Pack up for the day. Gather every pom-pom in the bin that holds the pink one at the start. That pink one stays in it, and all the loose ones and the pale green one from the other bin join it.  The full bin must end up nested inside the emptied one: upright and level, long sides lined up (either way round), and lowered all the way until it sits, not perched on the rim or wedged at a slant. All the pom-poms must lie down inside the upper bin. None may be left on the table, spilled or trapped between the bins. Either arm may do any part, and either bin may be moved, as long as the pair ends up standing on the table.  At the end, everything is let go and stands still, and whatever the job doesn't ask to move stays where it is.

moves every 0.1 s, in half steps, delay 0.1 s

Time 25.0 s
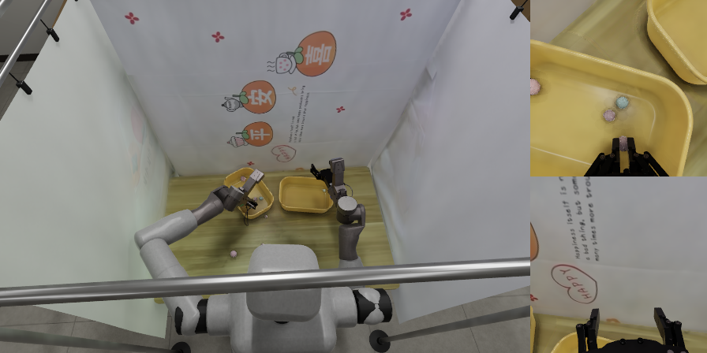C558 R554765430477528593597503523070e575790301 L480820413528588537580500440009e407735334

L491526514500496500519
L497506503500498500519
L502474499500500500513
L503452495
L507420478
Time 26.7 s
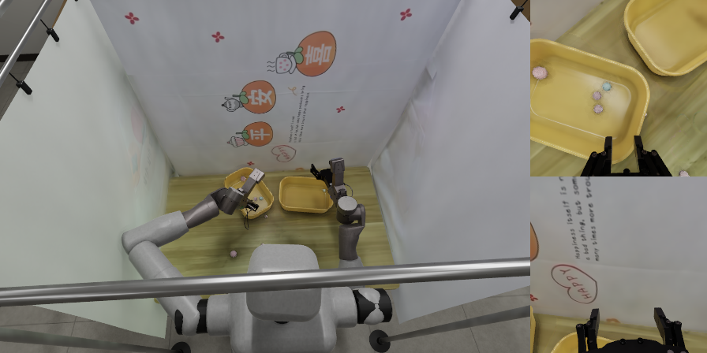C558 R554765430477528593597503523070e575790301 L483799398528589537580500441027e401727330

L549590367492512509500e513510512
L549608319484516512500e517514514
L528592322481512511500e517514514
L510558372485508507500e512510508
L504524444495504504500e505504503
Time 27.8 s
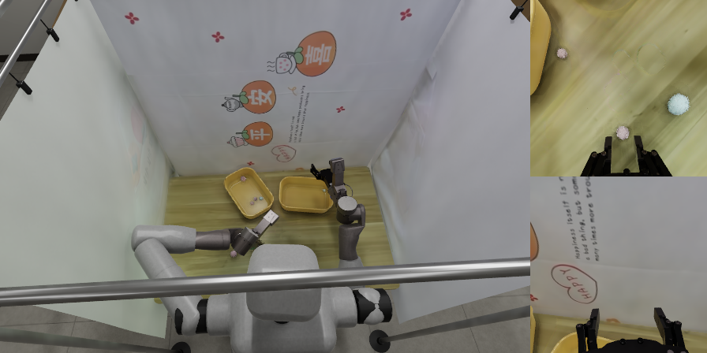C558 R554765430477528593597503523070e575790301 L492822361523594526575500434027e404731333

L501534502
L500522503
L500514503500500500479
L501510502500500500479
L500504503500500500488
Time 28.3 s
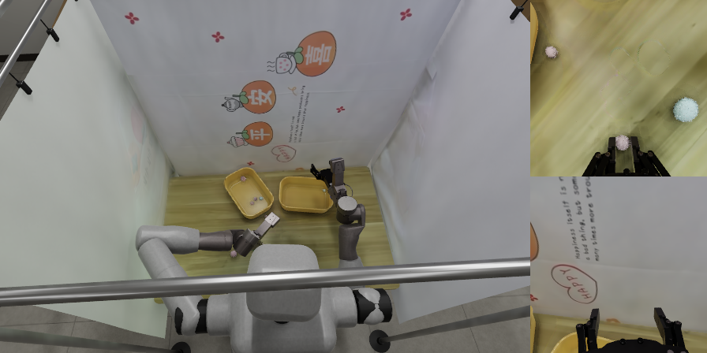C558 R554765430477528593597503523070e575790301 L493826362522594525575500434009e406733333

hold
L498486501
L498470501
L492438531
L485414556
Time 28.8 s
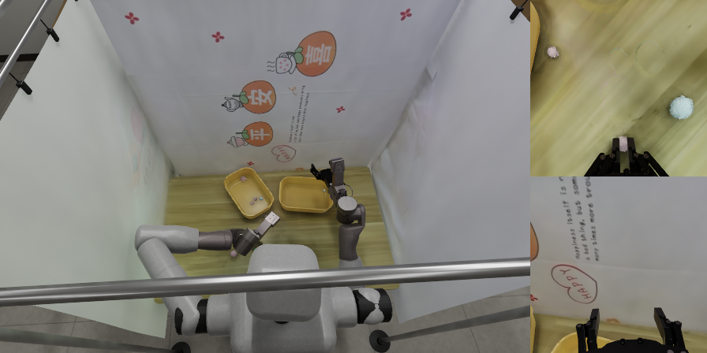C558 R554765430477528593597503523070e575790301 L492818364522595523574499433009e405730333

L488438550
L495478525
hold
hold
L491476535503494497500
L485452568505490496500
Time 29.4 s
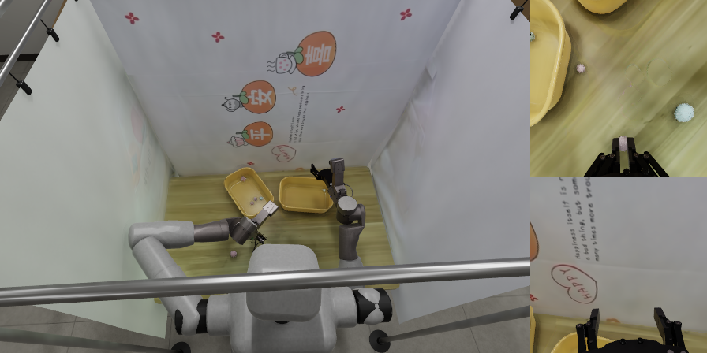C558 R554765430477528593597503523070e575790301 L490811372523594526576499435009e403724333

L483452584509486498500
L485464577510484496500
L484482570509484495500
L484490573509484495500
L484502573507484496500
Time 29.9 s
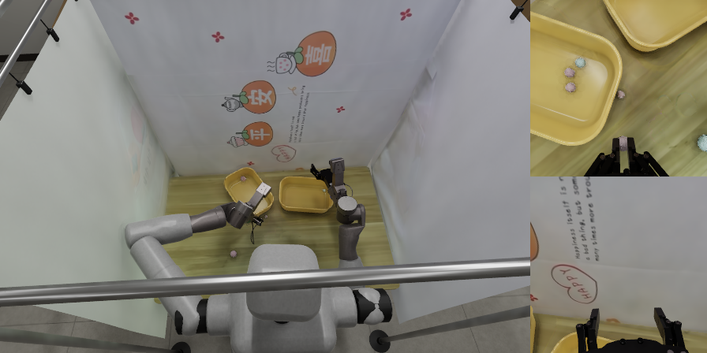C558 R554765430477528593597503523070e575790301 L486805391522591536584501446009e403723333

L487508570507486496500
L485518568507486496500
L484524567509484495500
L484530564507484496500
L486534560507486496500
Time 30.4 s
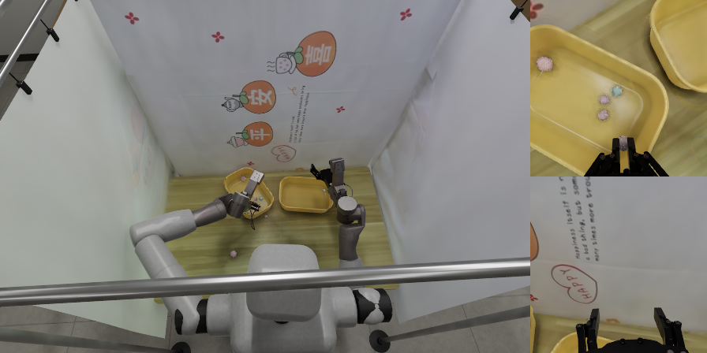C558 R554765430477528593597503523070e575790301 L483809407520587545590501457009e406726335

L486536560507486496500
L486540557505484496500
L486540557506484495500
L488540556507486496500
L487540549504490499500
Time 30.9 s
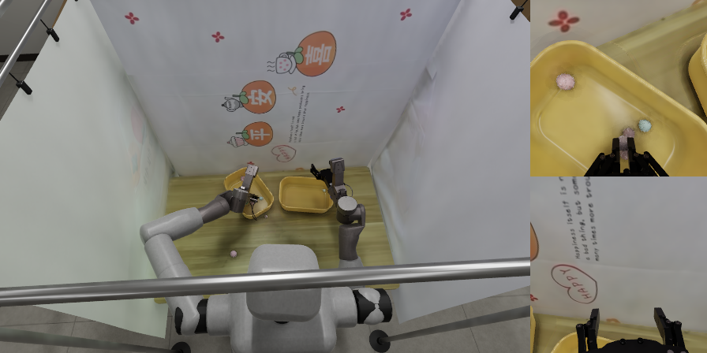C558 R554765430477528593597503523070e575790301 L479818422517583553595500469009e412732338

L490536540504492499500
L491518524502496499519
L497506505500500500519
L500476500498506501513
L502452496497510503500
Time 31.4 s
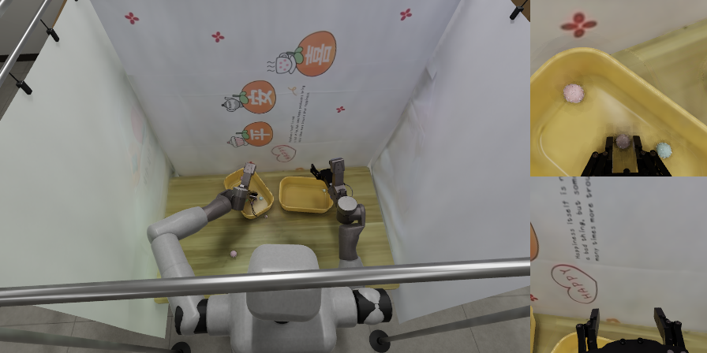C558 R554765430477528593597503523070e575790301 L478821426517583553595500470026e414733339

L518430469494522505510
L534422439492532507510
L542424424492536507506
L541430419491536508500
L542432418491534508500
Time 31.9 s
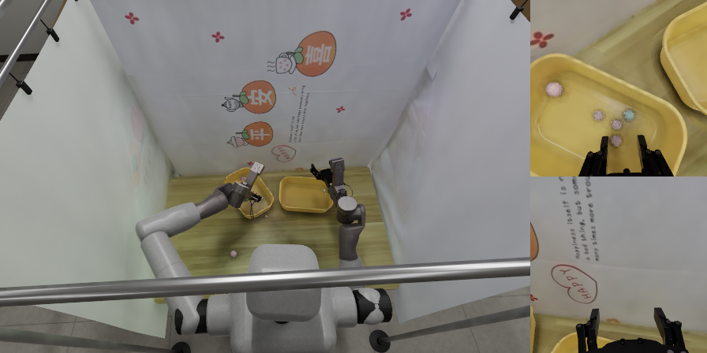C558 R554765430477528593597503523070e575790301 L487803408525589539582502443036e409723337

L542430418491534508500
L526456454495522504500
L508482491500506500500
L497498503
hold
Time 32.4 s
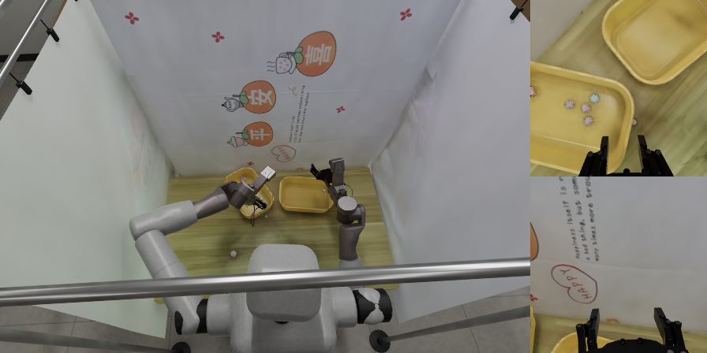C558 R554765430477528593597503523070e575790301 L491796400527590533574502433036e409717337

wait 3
L517516477500504500500e507504505
L559556419498516504500e524516516
L599598340491530508500e548528530
L607612285485536507500e560536535
L580594287487534506500e556536528
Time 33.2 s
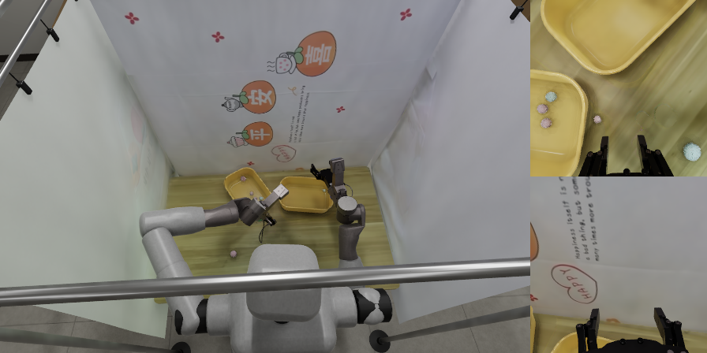C558 R554765430477528593597503523070e575790301 L509813370528593524561502421036e415721341

L545558347490524504500e539526517
L518524429494510502500e517512507
L504506483
hold
hold
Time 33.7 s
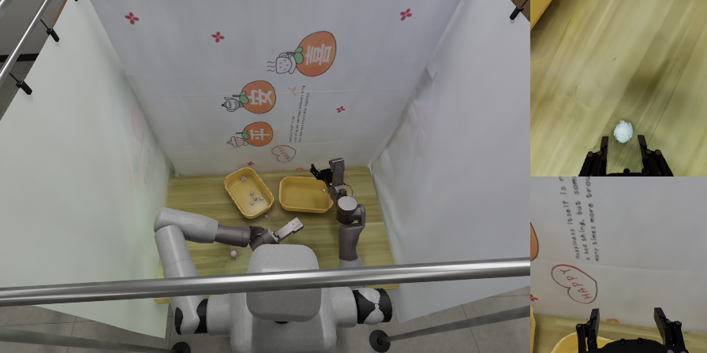C558 R554765430477528593597503523070e575790301 L512818356528594519555501417036e421725344

hold
L504522499
L507544502
L503542500
L500526500
L501512502499500498472
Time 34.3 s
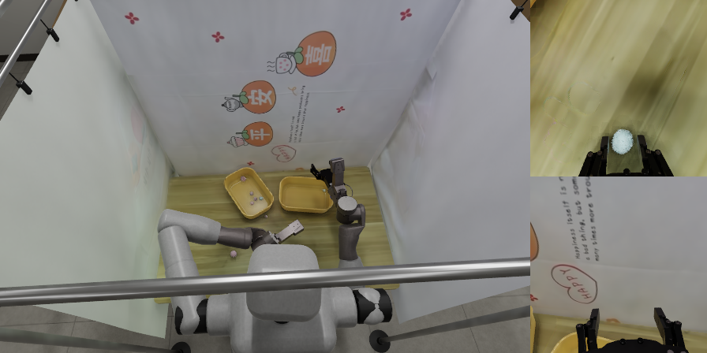C558 R554765430477528593597503523070e575790301 L513825356528594519555500417036e423728344

L501508502499500498472
L498504501500498500483
L497502503501498502494
L498486501498500501494
L502472499498502501494
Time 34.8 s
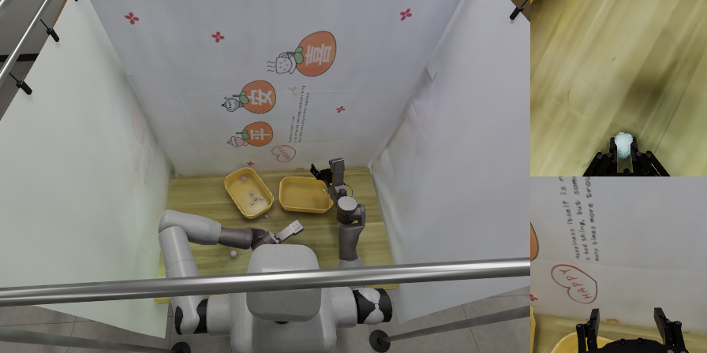C558 R554765430477528593597503523070e575790301 L513825356528594518556499417015e422727344

L488438526
L473416548
L480440544
L495478518
hold
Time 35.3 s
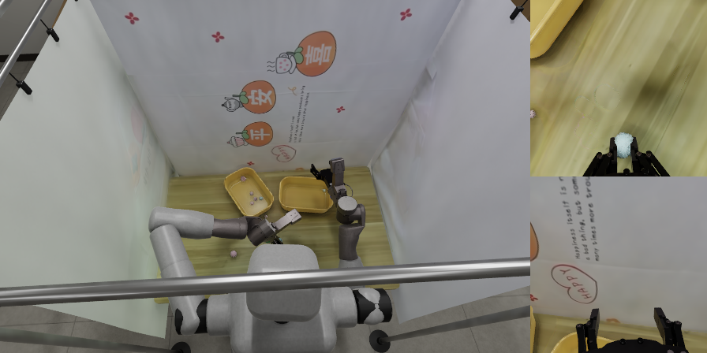C558 R554765430477528593597503523070e575790301 L510813362528594519555500417015e417719342

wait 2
L487478530502500496490
L473458561505500493490
L466456577509496492490
L470466566508496491490
L472476562508498491490
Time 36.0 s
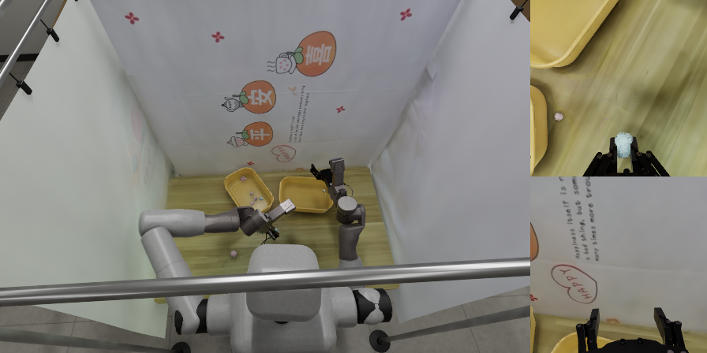C558 R554765430477528593597503523070e575790301 L505805373534591521555499416015e411717339

L470480563508498491490
L470486563508498491490
L470488566508498491490
L469496564506498492490
L467500566506496492490
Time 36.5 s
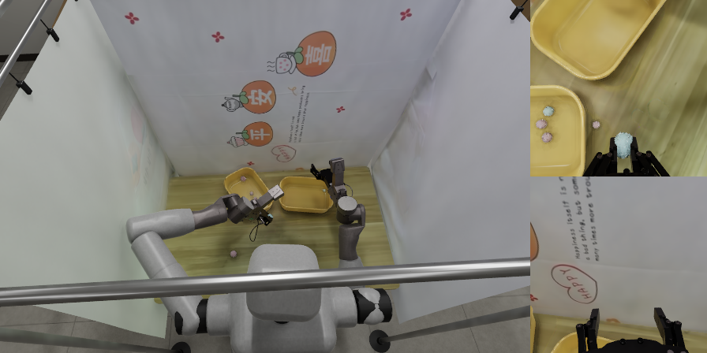C558 R554765430477528593597503523070e575790301 L498802390543586528554500416015e405717334

L467508563505496490490
L466514561505498490490
L468524560506498492490
L469530559506498492490
L471542549506498492490
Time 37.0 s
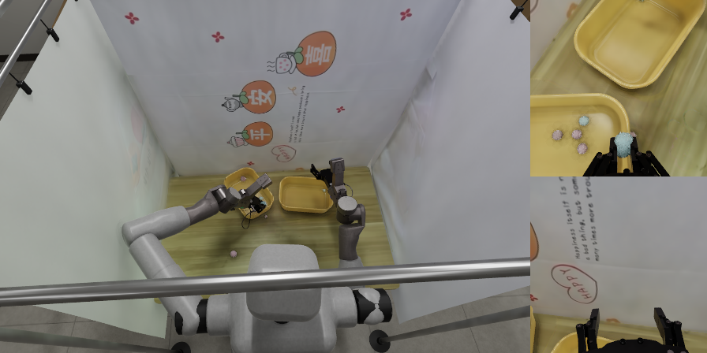C558 R554765430477528593597503523070e575790301 L492805404550581532555500416015e404720333

L474548546506498492490
L479556537503498492490
L481560533503498492490
L484558522503500495490
L488556516
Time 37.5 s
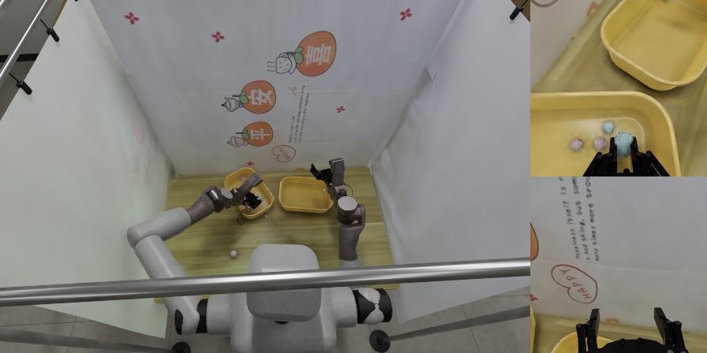C558 R554765430477528593597503523070e575790301 L488817414556575537555500417015e405726334

L495530507500500500523
L498508501500500500523
L499476498502500499516
L496454495
L486428472
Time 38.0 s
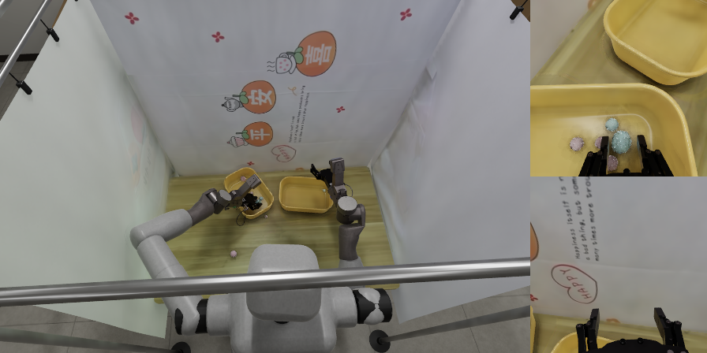C558 R554765430477528593597503523070e575790301 L487817414556574536555499417035e403726332

L475412447
L468418427
L466428418
L465436411
L463434412
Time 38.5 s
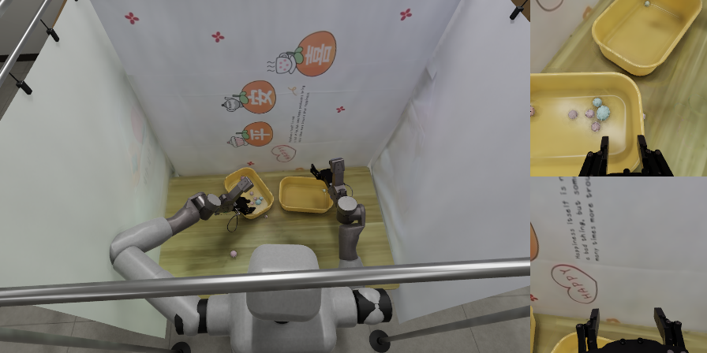C558 R554765430477528593597503523070e575790301 L478797393556574536555499417035e390718318

L478460450
L494486487
hold
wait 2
L481542453492504515500e494504490
L435622352476514542500e483514462
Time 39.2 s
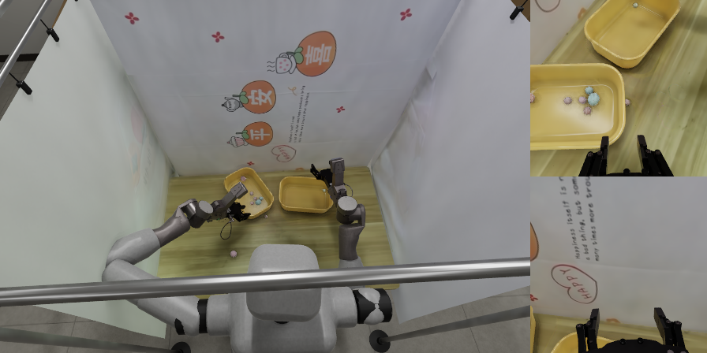C558 R554765430477528593597503523070e575790301 L474796386553577535554501416035e384716308

L406656274466522556500e476522442
L429612302470518542500e479518449
L475542405485508516500e492508475
L497508479
hold
